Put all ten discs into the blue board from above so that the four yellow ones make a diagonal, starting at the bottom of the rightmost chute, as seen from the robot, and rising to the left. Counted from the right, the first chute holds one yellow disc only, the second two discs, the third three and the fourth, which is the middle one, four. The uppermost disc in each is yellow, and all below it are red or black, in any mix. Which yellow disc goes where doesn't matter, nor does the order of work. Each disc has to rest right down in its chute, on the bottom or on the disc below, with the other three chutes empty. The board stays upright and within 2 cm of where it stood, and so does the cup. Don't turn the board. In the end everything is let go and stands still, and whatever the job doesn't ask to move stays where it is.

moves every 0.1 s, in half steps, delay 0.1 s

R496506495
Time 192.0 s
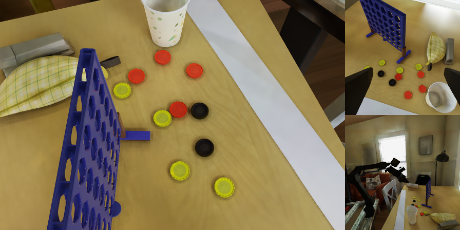C563 R515556341441564450435499576087

R482524480503498495500
R464552463509498489500
R451578446513498487500
R444604437514498485500
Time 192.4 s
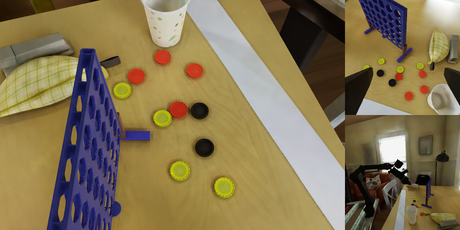C563 R510563336445569452434500575087

R442626433516498481500
R445646435517496480500
R455658443517496480500
R465660454516498481500
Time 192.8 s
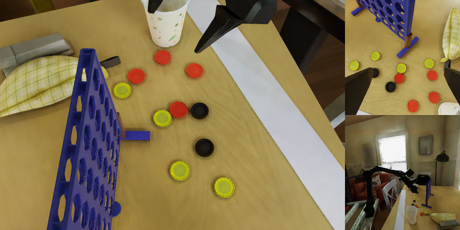C563 R499591324456580460433500574087

R477652463515498483500
R487632474513498487500
R494604483511498490500
R497562489506498494500
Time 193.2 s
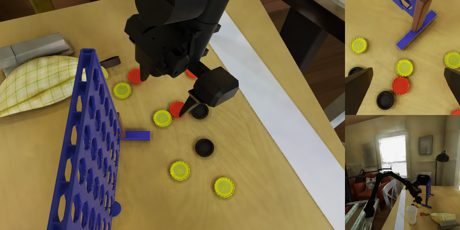C563 R496620318466589468432500573087

R499524495
R499504497
hold
hold
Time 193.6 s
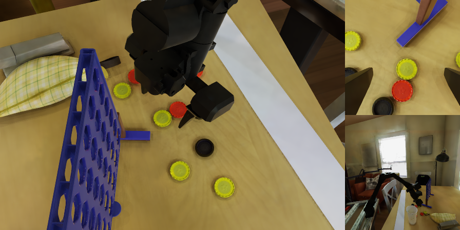C563 R496626317468590470431500573087

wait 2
R501506498500500500460
R501512498500500500460
R501514498500500500472
R500514500500500500494
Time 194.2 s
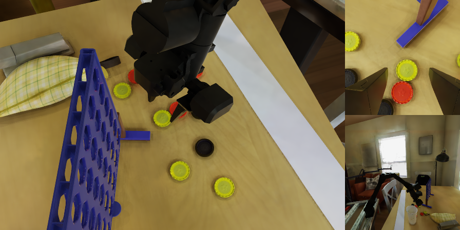C563 R495627317468590469431500573043

R500512500500502500507
R500508500
R500508500
R498508499
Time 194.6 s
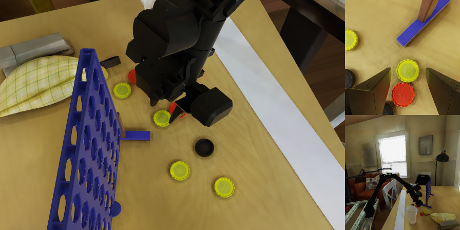C563 R496629317468590469431500573042

R497508498
R498510499
R497508498
R498510499
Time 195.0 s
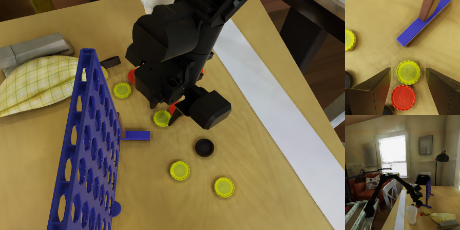C563 R495630316468590469431500573042

R498508499
R498510499
R498510499
R498510499
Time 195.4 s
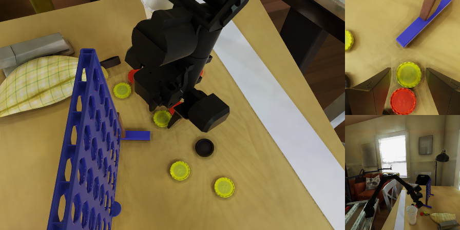C563 R495632316468590469431500573042

R498506499
hold
hold
hold
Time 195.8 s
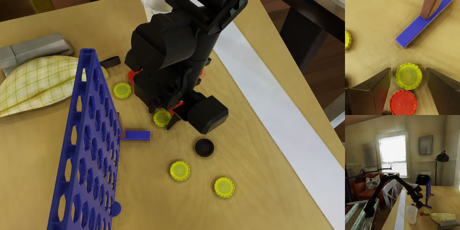C563 R495633316468590469431500573042

hold
R499500502500500500495
R500500500500498500495
R502500501500500500493
R500500500500500500493
R499500502500500500493
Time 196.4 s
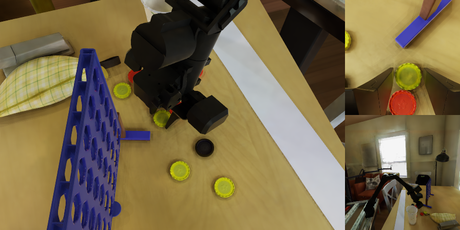C563 R495633316468590469431500573033

R500498500500500500494
R500490500500500500495
R500482500500500500495
R501482498498498508506
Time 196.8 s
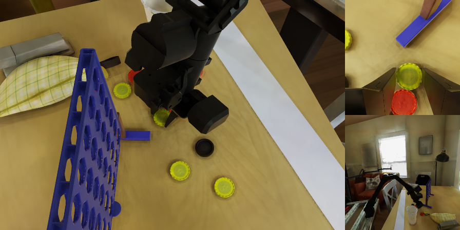C563 R495632316468590470431500573029

R502484497494496518500
R505488499494494522500
R504486500494492522500
R504486500495494520500
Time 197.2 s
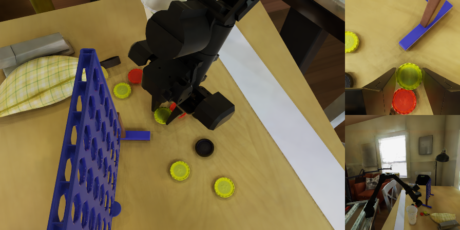C563 R495629315459585465430495571029

R503486499493494519500
R504488500493494519500
R504486498492496521500
R504486500495496520500
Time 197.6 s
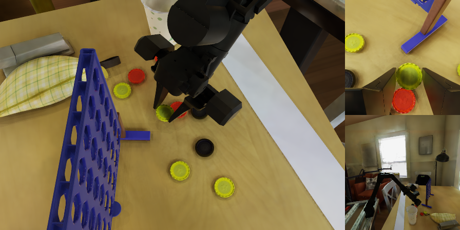C563 R496627315450577460428488568029

R504486500495496520500
R504486500495496520500
R503486499494496522500
R503490499497498512500
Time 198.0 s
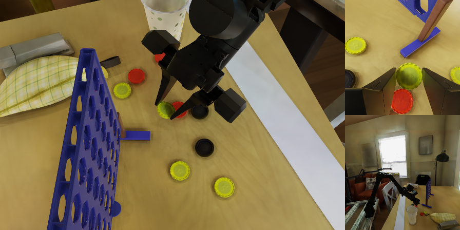C563 R497624315441567456428481567029

R502496501
hold
hold
hold
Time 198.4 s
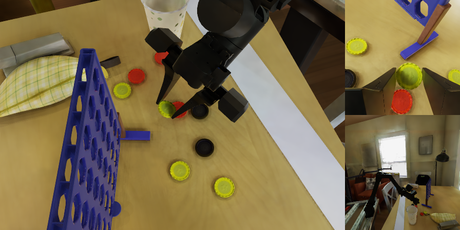C563 R497623315439565455428478566029

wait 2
R494492494497500505500
R487472483494498515500
R474442469490496529500
R467412457486496543500
R466388452483498553500
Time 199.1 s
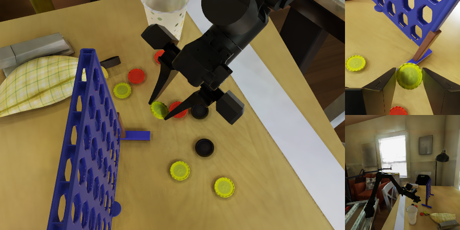C563 R493616311431553451431472566029

R471372455480502558500
R480364463477504559500
R492366474477506554500
R499376486477508547500
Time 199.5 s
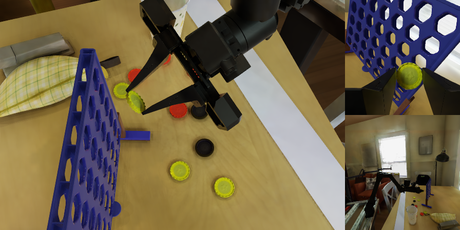C563 R488590302417515446445457572029

R505394496479510539500
R508418502483510529500
R505452503490506517500
R502484501496502507500
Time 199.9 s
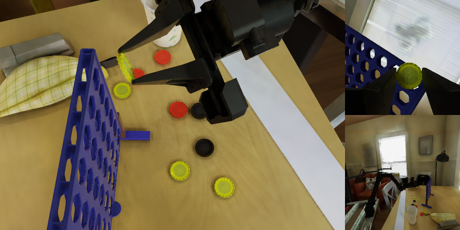C563 R488571300414487451461455580029

hold
hold
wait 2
R490496501500502504500
R481488501497506510500
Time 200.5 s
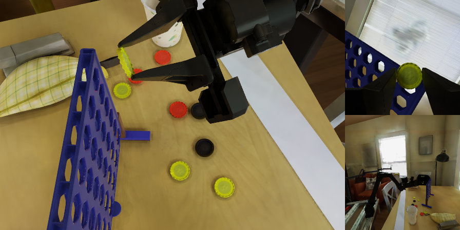C563 R488570300414484452463455581029

R477488500496506511500
R480490502495506509500
R483490502495504509500
R484490500495504509500
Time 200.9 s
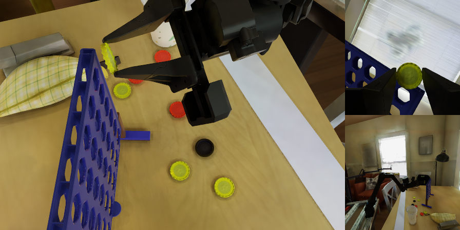C563 R484568300414477455468455584029

R484492500498504508500
R490494501
R490498501498504508500
R488500500496504511500
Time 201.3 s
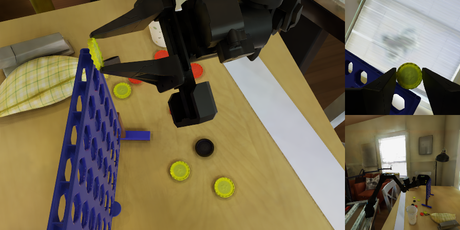C563 R481566300414472458472456585029

R488498500496504514500
R490498501497504512500
R491498499497504510500
R494498499498504508500
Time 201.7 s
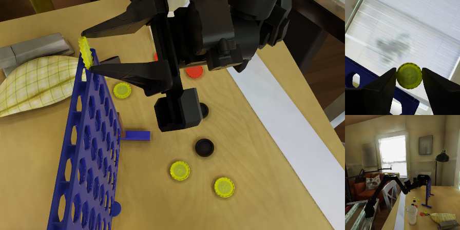C563 R479566301415464461479456587029

R493500500499504506500
R492502502
R493504500
R497506498
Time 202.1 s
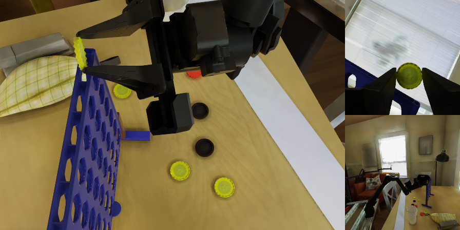C563 R478566301416461463482456588029

R498508499
R500508500
R500508500
R500512500
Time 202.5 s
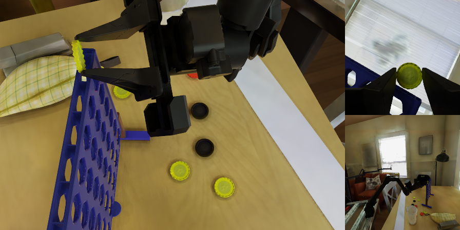C563 R477568301416461463482456588029

R500508500
hold
hold
hold
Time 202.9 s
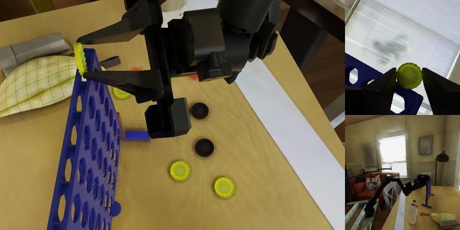C563 R477569301416460463482456588029

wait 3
R500496500500500500514
R501494498501500498508
R508494502501498494500
R513496505503496488495
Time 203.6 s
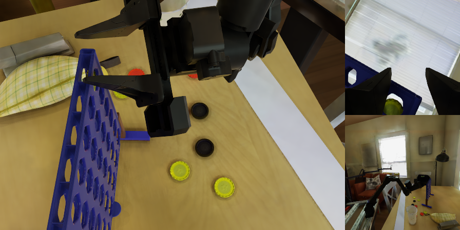C563 R477568301416462463482455588037

R513496505502496489500
R515492506506494482500
R518490508509492473500
R520486509510492467500
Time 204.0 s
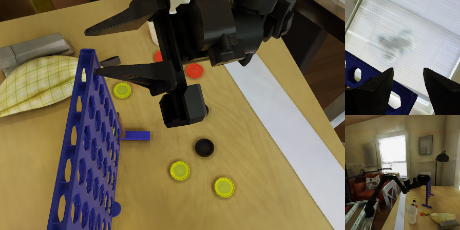C563 R480567302413472459474455585036

R523486509512494468500
R523486509514496469500
R522488510515496467500
R513490505509498480500
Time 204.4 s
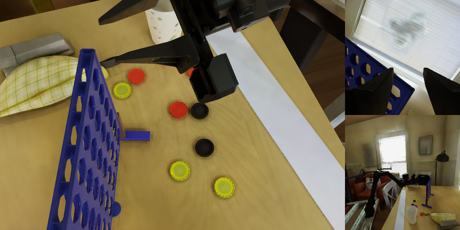C563 R485565304411497454460455580036

R503494502503500495500
hold
hold
hold
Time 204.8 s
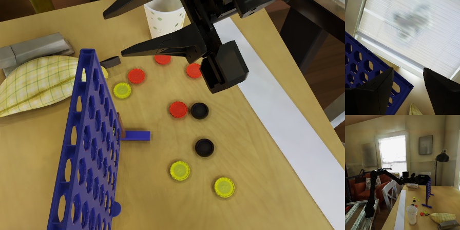C563 R486564304411503454457456579036

hold
R500510500500498496500
R499542497503496483500
R501582498504496470500
R505622503504496454500
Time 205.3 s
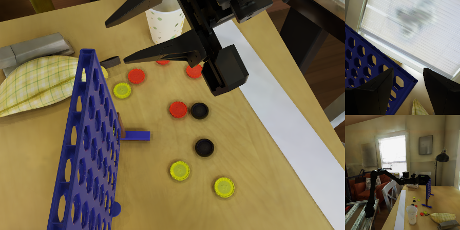C563 R486569304413510453453458578036

R515648511505500440500
R525660524506504431500
R539664537508510428500
R548654549507516430500
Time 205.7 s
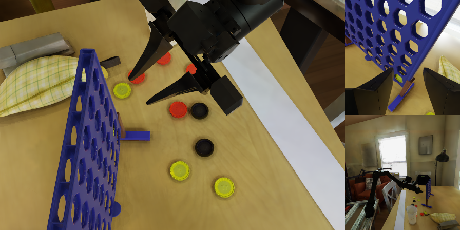C563 R490598308424547455441478577036

R555636553508520435500
R554612555508522442500
R545580545508520456500
R530546527504512474500
